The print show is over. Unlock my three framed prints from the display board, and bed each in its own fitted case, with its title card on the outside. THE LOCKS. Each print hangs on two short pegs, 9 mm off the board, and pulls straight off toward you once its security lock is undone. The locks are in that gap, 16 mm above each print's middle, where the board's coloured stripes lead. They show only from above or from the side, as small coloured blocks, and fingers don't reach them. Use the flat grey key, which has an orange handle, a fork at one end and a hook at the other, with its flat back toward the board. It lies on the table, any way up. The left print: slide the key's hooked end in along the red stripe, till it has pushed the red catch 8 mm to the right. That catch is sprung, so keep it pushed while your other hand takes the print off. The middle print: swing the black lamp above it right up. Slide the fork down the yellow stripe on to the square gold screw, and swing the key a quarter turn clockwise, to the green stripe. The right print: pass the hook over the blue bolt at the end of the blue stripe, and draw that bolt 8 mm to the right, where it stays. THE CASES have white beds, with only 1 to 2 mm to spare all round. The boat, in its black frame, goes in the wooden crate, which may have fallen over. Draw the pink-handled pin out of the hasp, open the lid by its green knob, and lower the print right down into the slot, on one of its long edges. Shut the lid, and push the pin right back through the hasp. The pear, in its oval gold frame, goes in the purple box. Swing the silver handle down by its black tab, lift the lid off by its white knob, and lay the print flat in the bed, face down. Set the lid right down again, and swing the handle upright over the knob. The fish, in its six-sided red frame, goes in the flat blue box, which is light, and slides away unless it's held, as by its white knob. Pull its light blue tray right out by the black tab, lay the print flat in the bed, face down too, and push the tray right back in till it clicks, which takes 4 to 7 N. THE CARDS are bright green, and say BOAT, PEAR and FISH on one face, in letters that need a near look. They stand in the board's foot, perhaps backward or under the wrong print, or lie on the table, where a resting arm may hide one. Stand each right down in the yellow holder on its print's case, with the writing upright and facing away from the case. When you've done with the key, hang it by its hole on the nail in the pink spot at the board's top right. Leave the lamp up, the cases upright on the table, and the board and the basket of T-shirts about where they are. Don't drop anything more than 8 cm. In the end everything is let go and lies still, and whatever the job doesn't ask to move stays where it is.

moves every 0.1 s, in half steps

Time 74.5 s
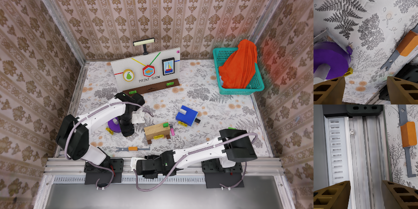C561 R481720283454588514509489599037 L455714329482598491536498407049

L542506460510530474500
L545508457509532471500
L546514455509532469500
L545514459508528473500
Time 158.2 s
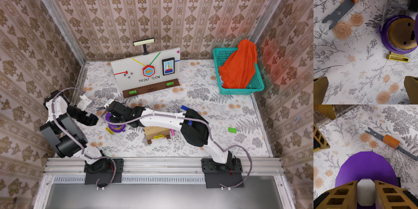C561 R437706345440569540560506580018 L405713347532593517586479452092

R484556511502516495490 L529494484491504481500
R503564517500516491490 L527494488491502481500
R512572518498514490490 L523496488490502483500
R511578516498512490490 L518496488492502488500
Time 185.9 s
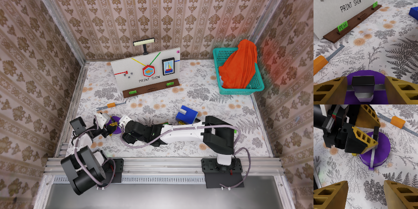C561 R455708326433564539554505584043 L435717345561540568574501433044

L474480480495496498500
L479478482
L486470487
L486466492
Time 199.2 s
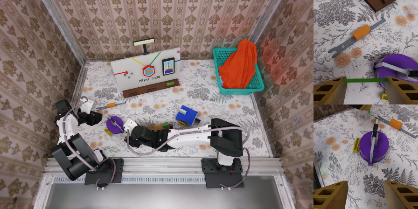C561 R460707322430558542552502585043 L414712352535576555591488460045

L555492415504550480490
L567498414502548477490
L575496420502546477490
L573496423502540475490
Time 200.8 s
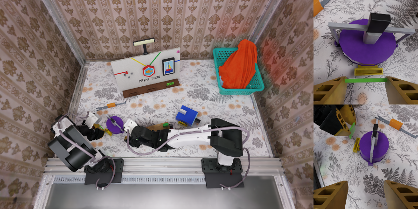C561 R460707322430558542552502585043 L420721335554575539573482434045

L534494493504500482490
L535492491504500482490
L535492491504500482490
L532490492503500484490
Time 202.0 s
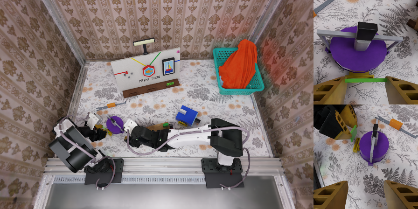C561 R460707322430558542552502585043 L424720334560569541571477434045

hold
L498510499
L498518499500496500490
L496526500
L493528506
L485528513505498504490
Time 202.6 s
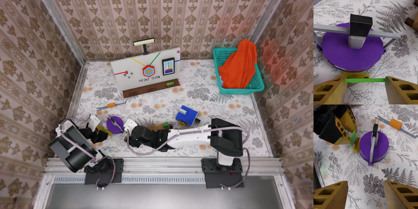C561 R460707322430558542552502585043 L426722332561569539571475434045

L485530515505498504490
L486530516505498504490
L486528516507498505490
L486524518507498505490
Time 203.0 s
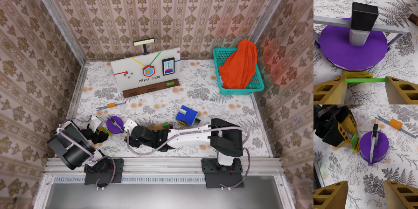C561 R460707322430558542552502585043 L426726332561569540571475434045

L485522520505498504490
L484518521505498504490
L480516520505498504490
L483512519
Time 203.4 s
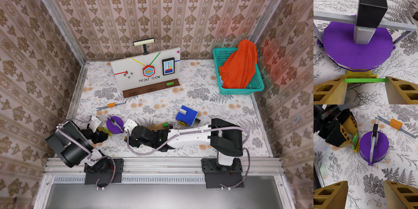C561 R460707322430558542552502585043 L425727333560569540571476434045

L485510515
L485508515
L485506515
L487506514
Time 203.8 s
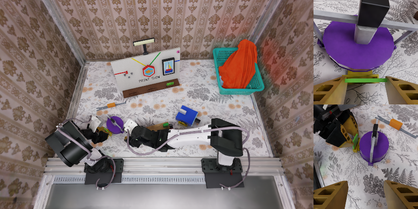C561 R460707322430558542552502585043 L425728334560569540571476434045

L487506514
L488506512
L489504510
L492500508
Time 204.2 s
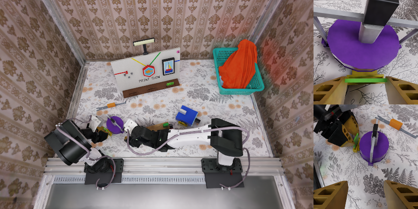C561 R460707322430558542552502585043 L424729335559569541572478434045

L496498505
L496498505
L496498505
L496498505
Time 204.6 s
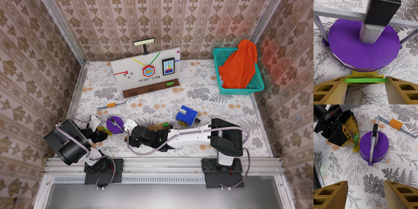C561 R460707322430558542552502585043 L424729335559569541572477435045

L497498503
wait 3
L500504500
L500508500503500503490
L501510498506500507490
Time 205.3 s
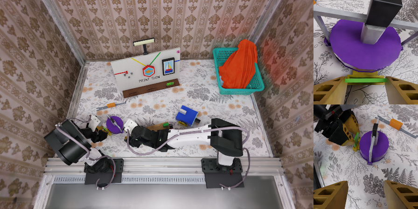C561 R460707322430558542552502585043 L423728336558569542572479434045

L504512495510500511490
L509512491511500514490
L510512491512500516490
L509512491512500516490
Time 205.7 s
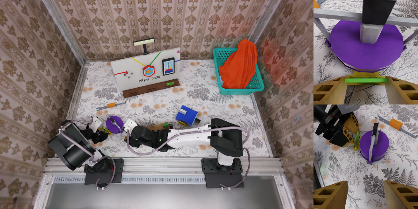C561 R460707322430558542552502585043 L423729336553570548574490433045

L509512489512500516490
L510514487510500513490
L510516487507500510490
L510516487
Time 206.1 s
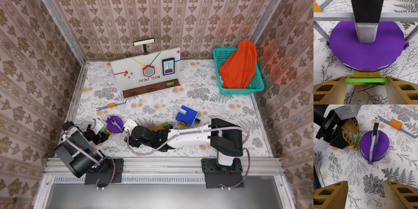C561 R460707322430558542552502585043 L423729335548570553574500433045

L509514489
L509510489
L509510489
L509510489
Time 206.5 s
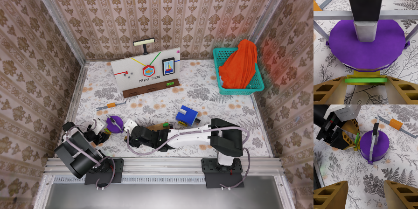C561 R460707322430558542552502585043 L423730335547570553574501433045

L509510489
L509508491
L506506492
L506506492
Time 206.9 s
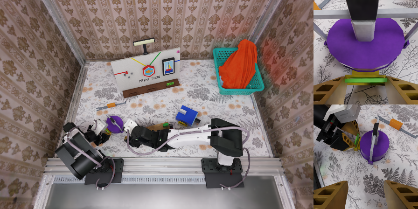C561 R460707322430558542552502585043 L424730335547570554574501433045

L506506492
L506506492
L505506493
L505506493
L505506493
L503506493
L503504493
L502504495
L502504495
L501504494
L501504494
L501504494
L501504494
L501504494
L501504494
L501504494496500500524
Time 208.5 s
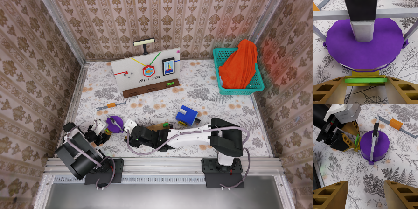C561 R460707322430558542552502585043 L424730335548570553574500433048

L498504495496498500524
L496500498498500499517
L489496506
L476458494
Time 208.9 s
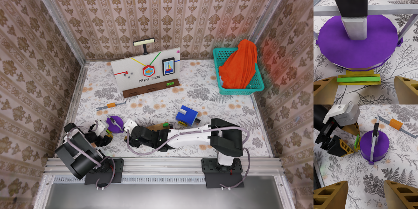C561 R460707322430558542552502585043 L425731333549571551573498432067

L465418485
L468392519497508512500
L478374565502524521500
L493392589501532522500
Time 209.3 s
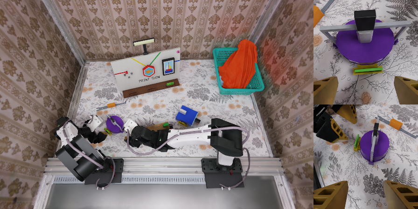C561 R460707322430558542552502585043 L421719335547577543567500426067

L494414592496524520500
L491442575494512513500
L488452582497512516500
L485456592497516521500
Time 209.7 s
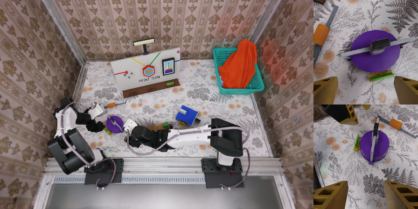C561 R460707322430558542552502585043 L421712345545585528556498417067

L486460586503514517500
L485468592504516519500
L486476595502518521500
L492476586506516516500
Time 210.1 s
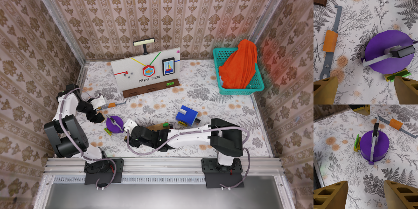C561 R460707322430558542552502585043 L420712356539591517546497411067

L490486592506518516500
L488496591505520518500
L493494591506520516500
L495504585509520515500
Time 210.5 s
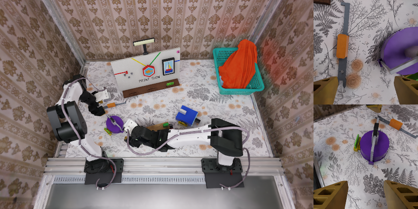C561 R460707322430558542552502585043 L419715365532595508537495407067

L495506575510518513500
L495510575510518511500
L496508573511516509500
L499502567513514506500
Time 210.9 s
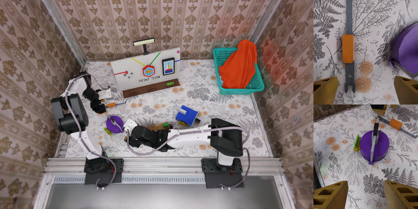C561 R460707322430558542552502585043 L418720370526597501530493405067

L498490558516510503500
L503490552517506501500
L507492544518504499500
L508496545519502497500
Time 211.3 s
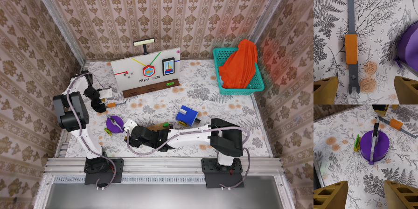C561 R460707322430558542552502585043 L418722372523597499527493404067

L510502546519502497500
L510506546519500496500
L510510546518500495500
L509506548519500496500
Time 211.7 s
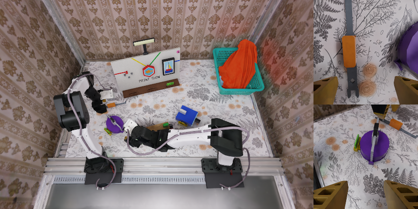C561 R460707322430558542552502585043 L419724372523597498527492404067

L507500549519500496500
L508494547519500496500
L508492547519500496500
L508492547519500496500
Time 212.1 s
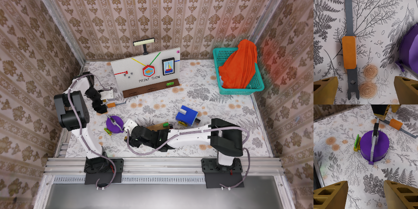C561 R460707322430558542552502585043 L419725372523597499527492404067

L508492547519500496500
L507492543518500495500
L506490536515498496500
L507488529513498495500
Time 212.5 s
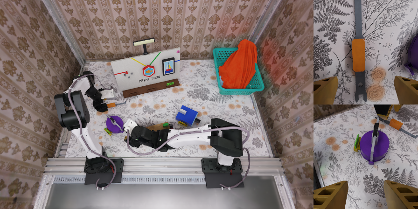C561 R460707322430558542552502585043 L419725375523597504526497404068

L504490519509498495500
L503492512506498496500
L502494505
hold
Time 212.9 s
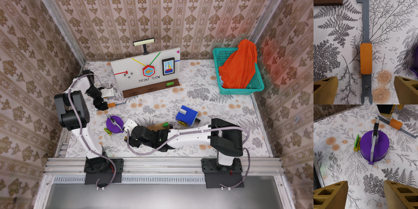C561 R460707322430558542552502585043 L420724378525597507527500404068

hold
hold
L498496499
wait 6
L503512499499500502482
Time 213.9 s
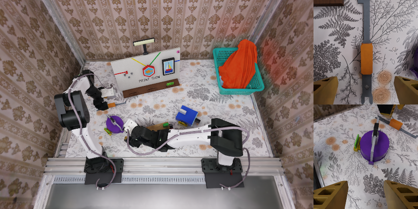C561 R460707322430558542552502585043 L420724378525596507527500404064

L507528499499502502482
L509538500499502502490
L511546496
L510550493
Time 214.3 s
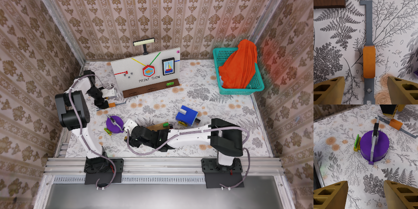C561 R460707322430558542552502585043 L420725379525596509527502404051

L508546492
L508544492494500499500
L507544490494502499500
L509546491494502499500
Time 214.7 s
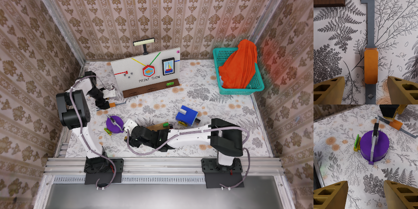C561 R460707322430558542552502585043 L421728380525596510527503404051

L509546489493502501500
L511546490494502499500
L509540489494502499500
L506534487494500499500
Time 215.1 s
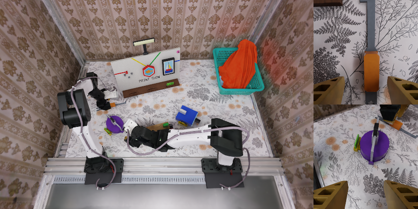C561 R460707322430558542552502585043 L422731380525596509526503404051

L506530487493500501500
L505528485493500501500
L505528485493502501500
L505528485493502501500
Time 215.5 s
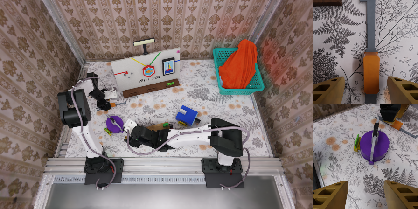C561 R460707322430558542552502585043 L422732380525596509527502404051

L504524486494502499500
L501516492
L499506497
hold
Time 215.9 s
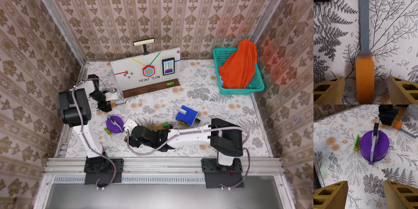C561 R460707322430558542552502585043 L422734378526596507526500403051

hold
hold
hold
L498500499499500502460
L498500499499500502460
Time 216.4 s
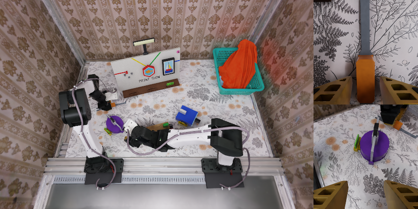C561 R460707322430558542552502585043 L422734378526596507526500403025

L498500499499500502477
L498500499499500502492
L498500499499500502492
L498500499499500502492
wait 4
R518494523503502503500 L498480499
R536486547505506509500 L498460499
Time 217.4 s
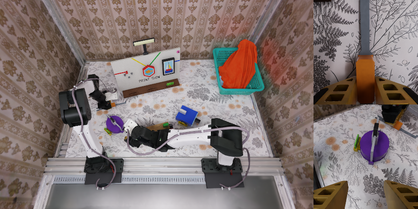C561 R461707323431558542553502585043 L422734378525597506526500403018

R550482564508508512500 L498442499
R560472572511508516500 L503428503504494495490
R554458570513506521500 L508420506509488491490
R548452565515504524500 L513414506513482486490
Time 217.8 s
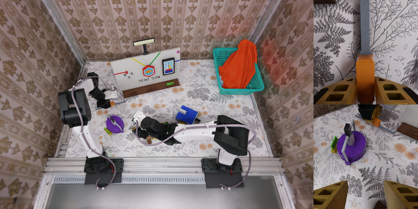C561 R470707336433555550560500580043 L422730378524597506528499404018

R549456563515502524500 L518414513518474479490
R549460563515502524500 L524420519520470474490
R550462564515502524500 L529430519522468470490
R531464538513498521500 L526446516518476475490
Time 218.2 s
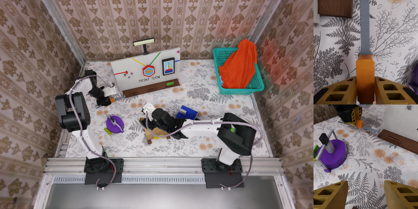C561 R480705348433548556565501576043 L424723379528595513538502408018

R529464537514498522500 L526450520520476474490
R532464541516498523500 L525444527525474474490
R545466553518500523500 L528438530528470471490
R554466566518504523500 L531432533531470470490
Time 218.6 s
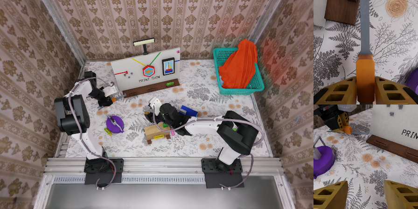C561 R486705357432541561567502574043 L427721379533592520549501413018

R552464565520502524500 L533430539533470469490
R548466559520500524500 L532430541533470469490
R547476558520500524500 L530430540533468469490
R546488555517500521500 L532428542533470469490
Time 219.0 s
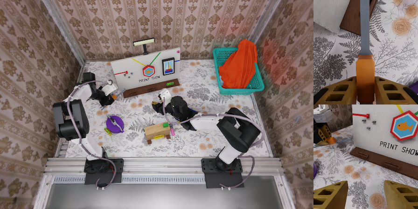C561 R496701370433530568572504569043 L429718381537587532562503422018

R546498555516500518500 L533426543534470467490
R546500553516500518500 L535424544536472468490
R548498554518500519500 L533422543536472468490
R548498554518500519500 L533420543538472469490
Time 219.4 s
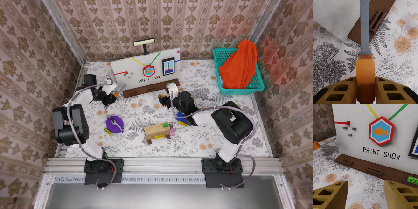C561 R505703382435521573576506565043 L432715383538581544574502433018

R546500553518500519500 L532416547540472470490
R546498553518500519500 L530414546540472470490
R544494554520500520500 L530412546540472470490
R541486560521500522500 L527410547539472471490
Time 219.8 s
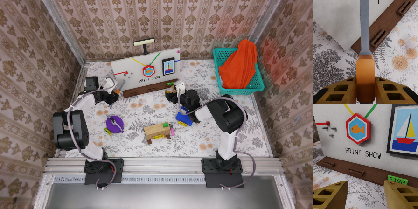C561 R514708392438516577579508561043 L436712385539573555583498444018

R540480564524500524500 L525410546541472472490
R540480564523500523500 L519410546542470475490
R523478537518498519500 L518406548544464474490
R506474511513494515500 L517398551545458472490
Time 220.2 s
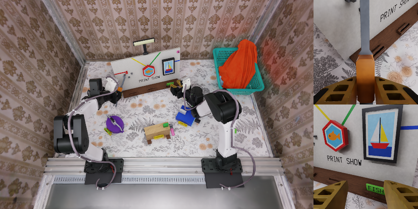C561 R522709403441506581581509558043 L441709387537565566590493456018

R492472494512492512500 L520390555549454469490
R489476491509492509500 L517382556552450466490
R491484491508494508500 L513380554553448464490
R492488492504494506500 L511376553555448465490
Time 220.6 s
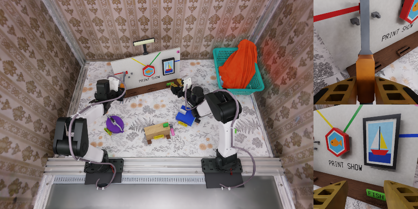C561 R522706403440502580580509560043 L446705391529555578596487474018

R492494494502494505500 L510372552556446463490
R493498495 L509370550556446462490
R497502497 L506372546556446462490
L503378543555446461490
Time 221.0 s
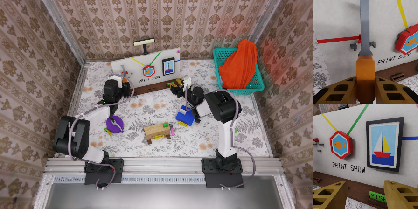C561 R521705402438500579578510561043 L451697396516540590597478492018

L502388540551444459490
L501394538549444458490
L500388539549444458490
L501374542554444456490
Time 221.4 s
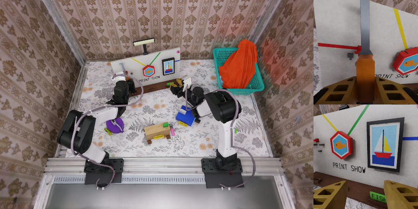C561 R521705402438499579578510562043 L455693399498530596594468511018

L502368540557444455490
L502374536555444454490
L500382530553444455490
L498388525551444455490
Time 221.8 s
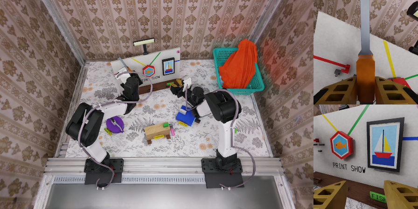C561 R521705402438499579578510562043 L460684404479515597585454526018

L497392521549446454490
L499400517547446453490
L488418517539460462490
L478438514530472472490
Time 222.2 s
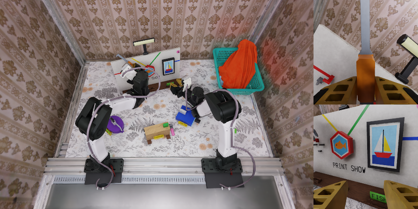C561 R521705402438499579578510562043 L463677408461506592572439534018

L472454514524484480490
L477460518521490483490
L482458521520492485490
L479456523519494487490
